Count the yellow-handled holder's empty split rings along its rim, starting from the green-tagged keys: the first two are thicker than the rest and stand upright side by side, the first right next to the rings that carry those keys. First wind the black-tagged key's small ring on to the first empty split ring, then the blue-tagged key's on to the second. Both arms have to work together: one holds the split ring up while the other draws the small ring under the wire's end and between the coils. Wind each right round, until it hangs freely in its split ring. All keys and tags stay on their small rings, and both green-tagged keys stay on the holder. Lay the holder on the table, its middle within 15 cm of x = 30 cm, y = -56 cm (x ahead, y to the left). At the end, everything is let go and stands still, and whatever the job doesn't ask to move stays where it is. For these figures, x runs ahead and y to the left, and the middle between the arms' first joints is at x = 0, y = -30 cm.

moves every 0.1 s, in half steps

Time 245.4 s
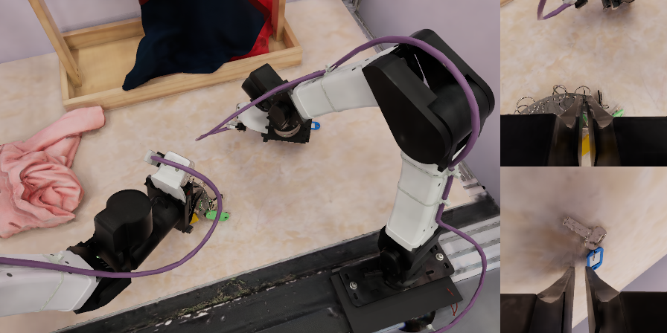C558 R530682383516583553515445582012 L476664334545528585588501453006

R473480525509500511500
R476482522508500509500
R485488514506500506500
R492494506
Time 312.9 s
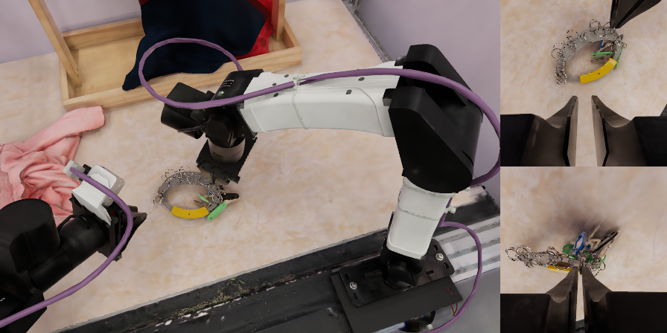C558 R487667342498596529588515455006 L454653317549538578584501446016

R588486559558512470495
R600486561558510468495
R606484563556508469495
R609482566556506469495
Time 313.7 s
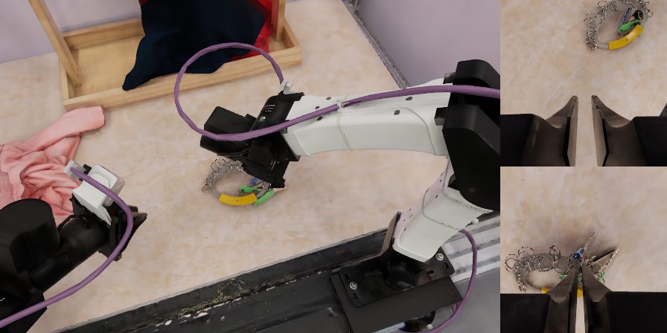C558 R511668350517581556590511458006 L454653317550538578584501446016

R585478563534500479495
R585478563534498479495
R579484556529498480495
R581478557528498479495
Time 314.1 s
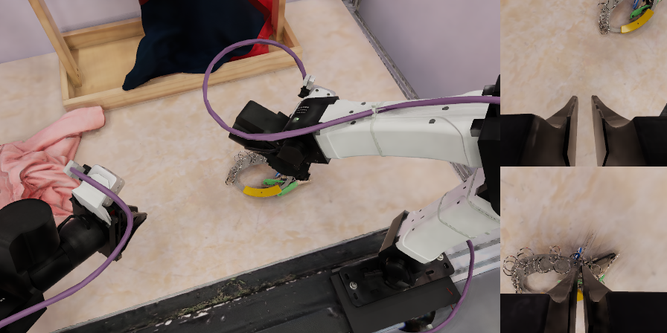C558 R522667354520576562591509460006 L454653317550538578584501446016

R572476556528498479495
R575482553526498479495
R559482546523500480495
R549480543520500483495
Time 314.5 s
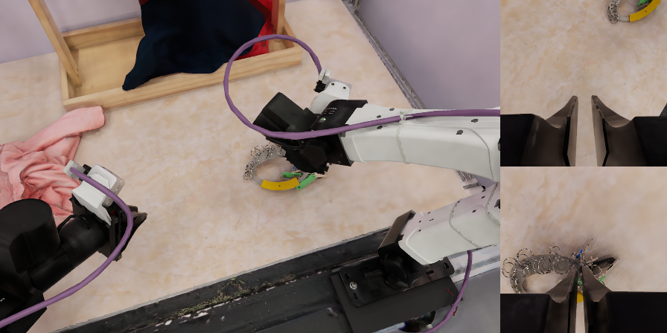C558 R530667358521573565592506463006 L454653317550538578584501446016

R544482541519502485495
R549484538517504485495
R546484533517504486495
R538484531516502488495
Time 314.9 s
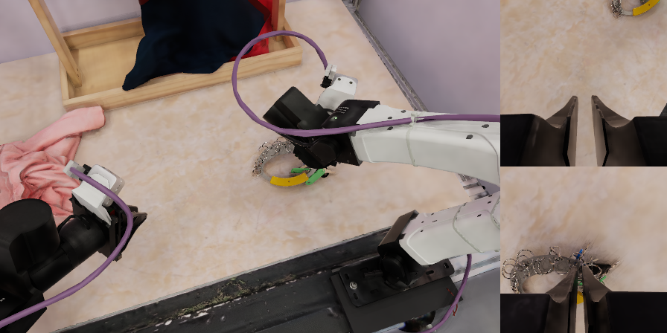C558 R534666361523571567593504464006 L454653317550538578584501446016

R535486528514504488495
R535486528514504490495
R533488527514504490495
R531488527514504490495
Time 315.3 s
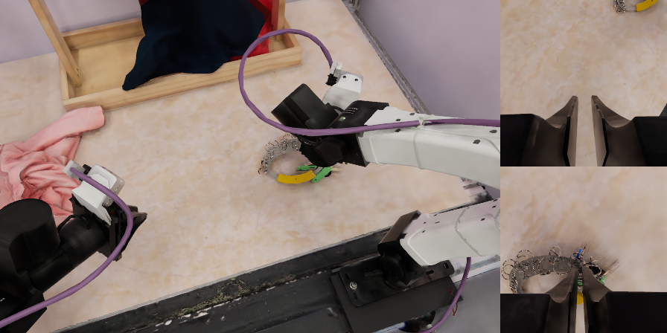C558 R537666362524569568593503464006 L454653317550538578584501446016

R524488522513504492495
R518488522511504493495
R515490519510506495495
R515490517510506495495
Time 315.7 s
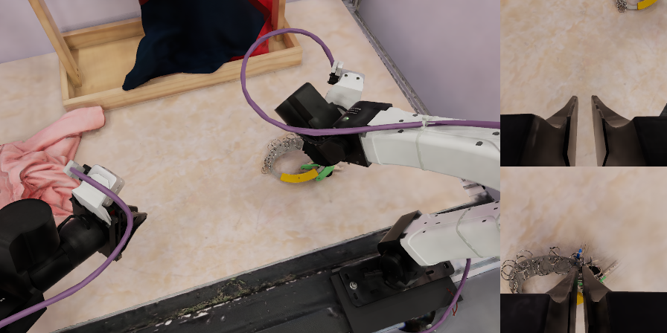C558 R538666363525569568594502465006 L454653317550538578584501446016

R514490517512506495495
R514490517512506495495
R514492517510506495495
R514490515510506495495
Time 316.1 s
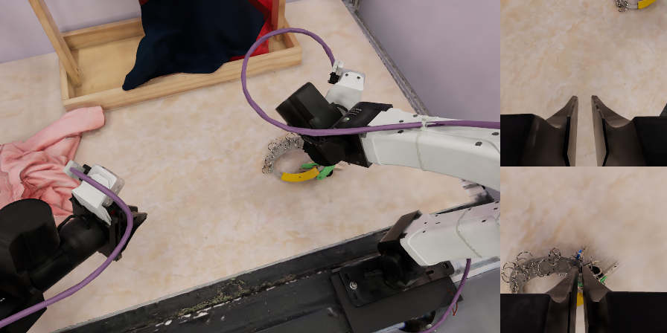C558 R539666364525567570593502464006 L454653317550538578584501446016

R512492510508504496495
R506494506505502497495
R504498501
hold
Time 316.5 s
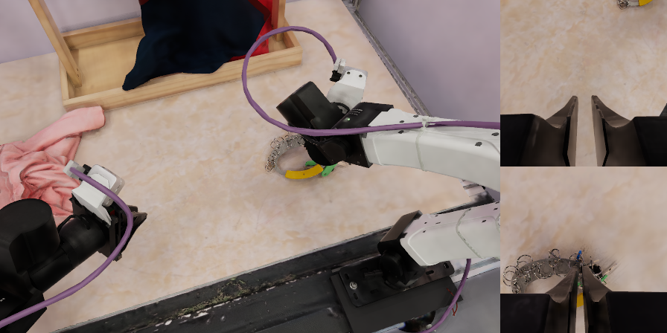C558 R540665365527565571593502463006 L454653317550538578584501446016

hold
hold
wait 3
R482514511497502497495
R467526525495502494495
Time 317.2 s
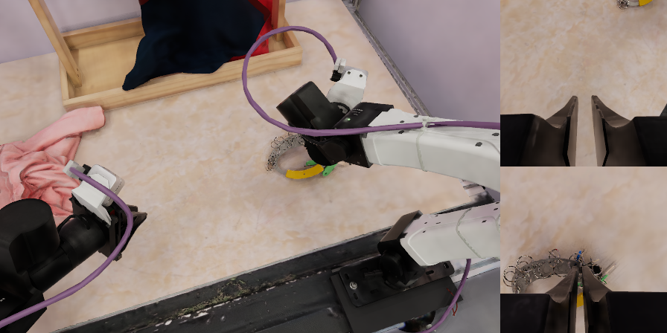C558 R540665365528565571593500463006 L454653317550538578584501446016

R465526525495502494495
R456522532
R454512534506502508495
R451512535508502509495
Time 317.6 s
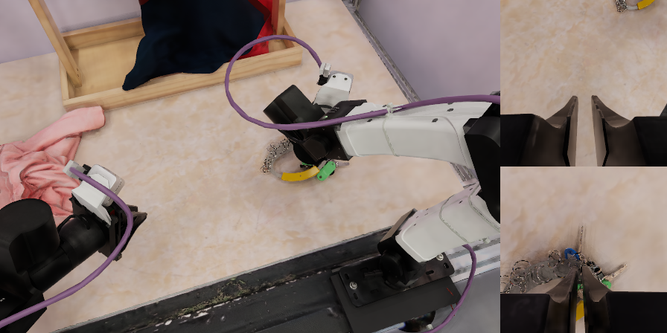C558 R538672368533566568592493462006 L454653317550538578584501446016

R457508530506502508495
R460506527506500508495
R461502523505500510495
R464506520506500508495
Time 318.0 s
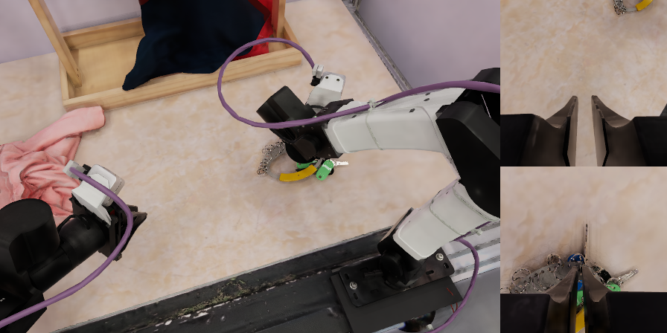C558 R536674370533565568592494461006 L454653317550538578584501446016

R465508518504500508495
R467506517504500508495
R468508515504500508495
R468508515504498508495
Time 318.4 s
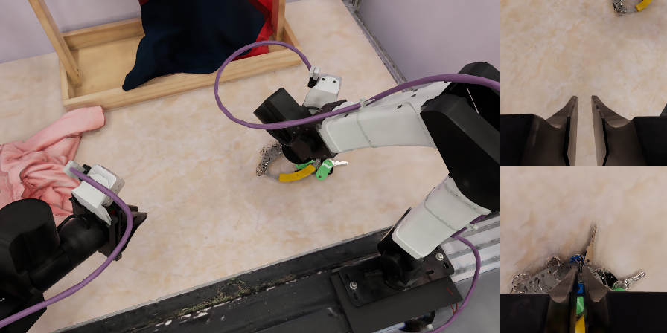C558 R534677372533565569592495461006 L454653317550538578584501446016

R470506514502498507495
R472502510502498507495
R474500509
R477498507
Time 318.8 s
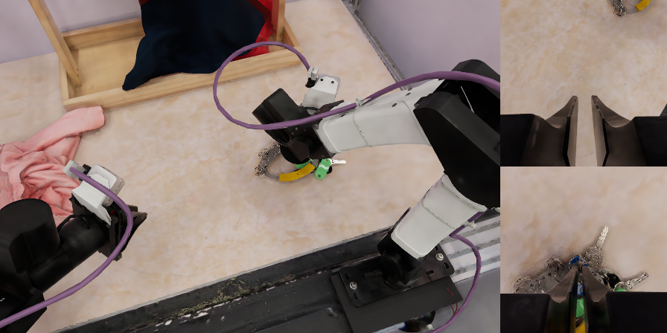C558 R534677372533564569592496461006 L454653317550538578584501446016

R477500505
R477500505
R480498504
R482496503
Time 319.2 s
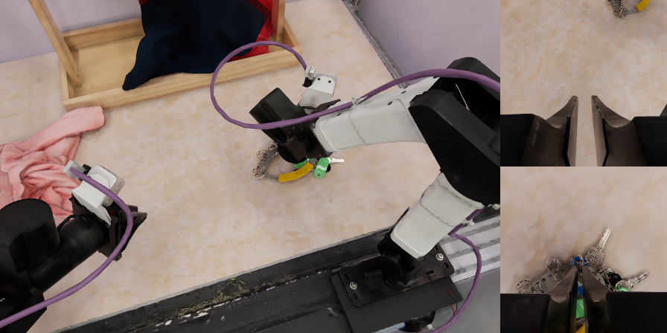C558 R532677373532564569592496461006 L454653317550538578584501446016

R489498501
R494500500
hold
hold
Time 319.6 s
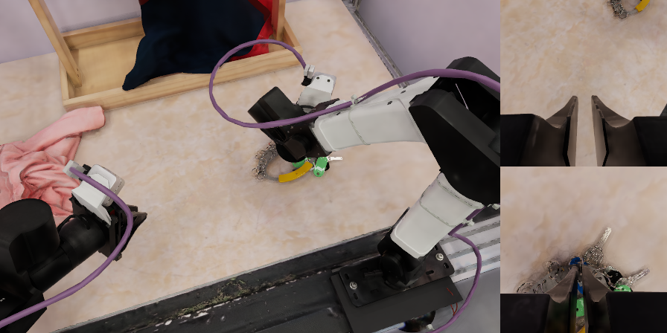C558 R531677373531564570592498461006 L454653317550538578584501446016

hold
R499504497
hold
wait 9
R503500499501500498514
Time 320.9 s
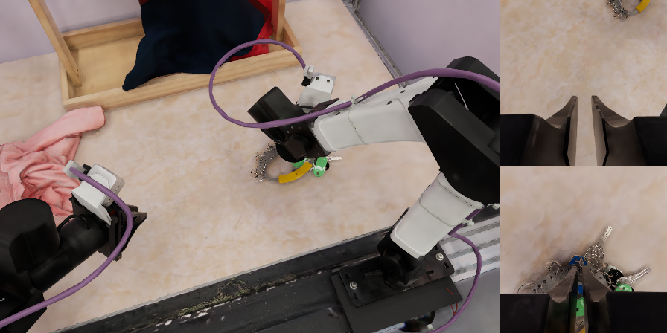C558 R531677373531565570592498461006 L454653317550538578584501446016

R503500499501500498512
R503500499501500498510
hold
hold
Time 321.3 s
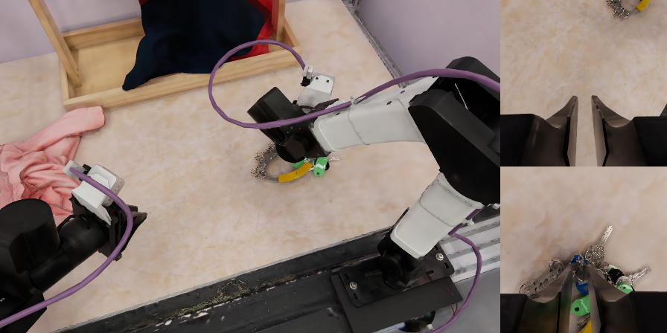C558 R530677373530565570592498462017 L454653317550538578584501446016

hold
R503498499
R501498496
R499490489
R496482480
R498466472501502498508
R501448469500504500508
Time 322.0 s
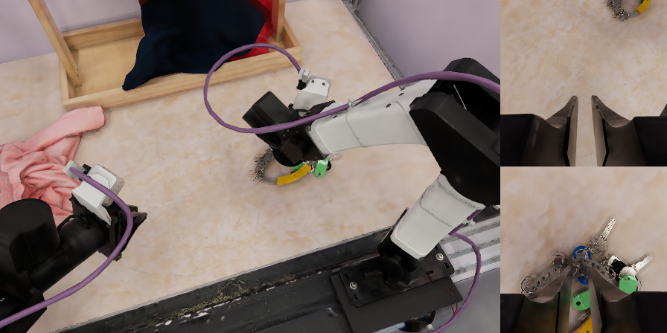C558 R528676370529566569593498464021 L454653317550538578584501446016

R510414469503506499506
R517390472503506499500
R523394474501506496500
R531412474501506492500
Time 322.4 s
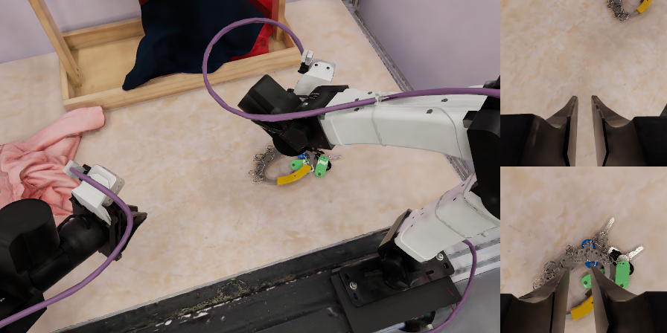C558 R526662368526566571593503463024 L454653317550538578584501446016

R534452477497506489500
R533478483498506487500
R528490490499506489500
R521488494501504492500
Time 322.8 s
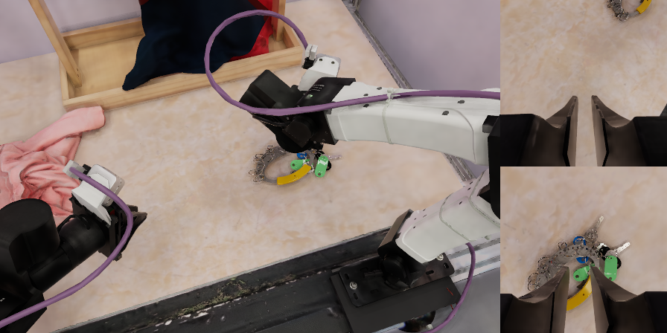C558 R528659365529566569593499463024 L454653317550538578584501446016

R515486499502504494500
R515484500503504497500
R510486501
R508488501
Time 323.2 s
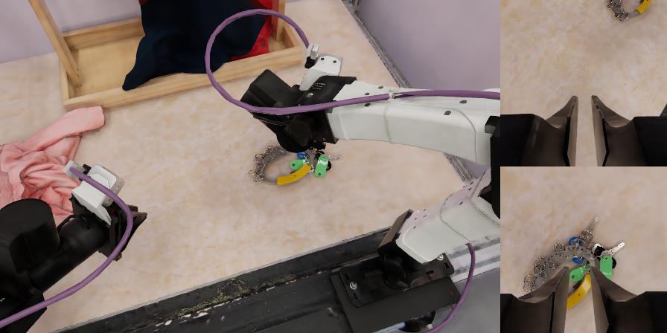C558 R530658365531566569592497462024 L454653317550538578584501446016

R506492502
R502496501
hold
hold
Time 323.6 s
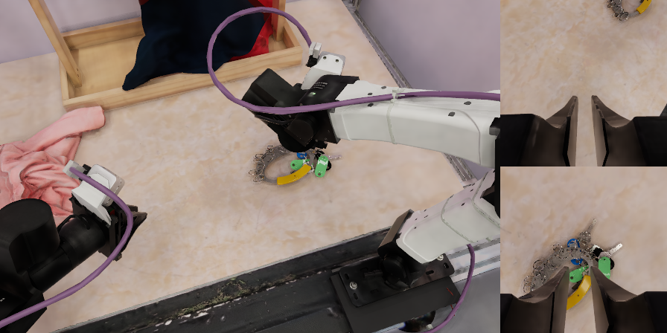C558 R530657365531565569592498461024 L454653317550538578584501446016

hold
hold
hold
hold
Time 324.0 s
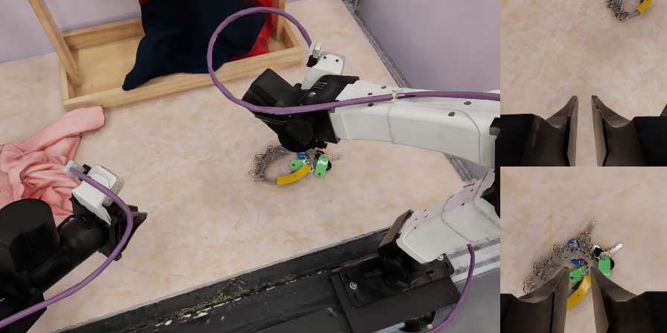C558 R530657365531565569592498461024 L454653317550538578584501446016

hold
hold
hold
hold
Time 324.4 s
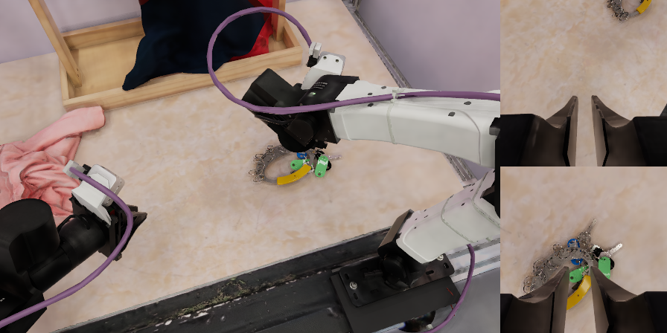C558 R530657365531565569592498461024 L454653317550538578584501446016

hold
hold
hold
hold
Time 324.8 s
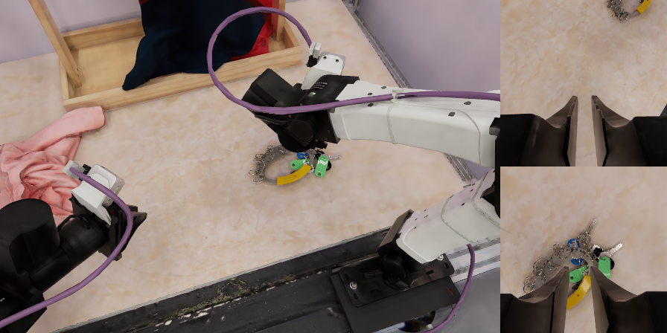C558 R530657365531565569592498461024 L454653317550538578584501446016

done
